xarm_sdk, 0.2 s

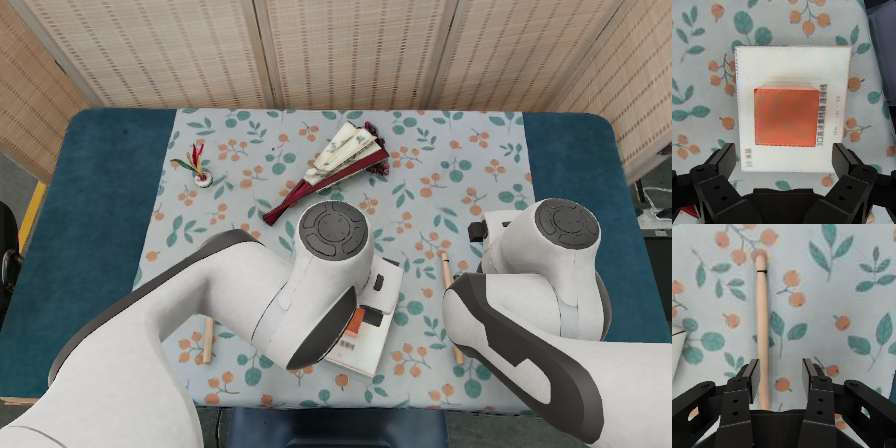R 395 -257 119, 1 -2 -100, 7 -100 2, 38. L 367 8 169, 2 -1 -100, -95 31 -2, 85. Camera 205 1 864, 40 2 -92, 2 -100 -1
right.set_servo_cartesian([395.2, -256.6, 118.5, 178.8, -0.2, 4.3])
right.set_gripper_position(376)
left.set_servo_cartesian([366.6, 8.1, 168.7, -178.7, 0.1, -108.3])
left.set_gripper_position(848)

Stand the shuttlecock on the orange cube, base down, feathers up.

right.set_servo_cartesian([371.9, -276.4, 154.6, 179.9, 0.3, 4.2])
left.set_servo_cartesian([384.1, 31.3, 165.4, -180.0, -4.2, -104.2])
